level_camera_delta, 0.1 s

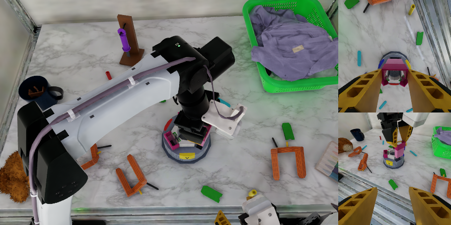R 113 541 51, -35 50 79, 91 -1 41, 59. L 60 552 234, 26 96 -13, -47 0 -88, 45. Camera 696, -4 89 45, 100 5 0

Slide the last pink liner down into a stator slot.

R500500500500500500499 L499505501500500500455
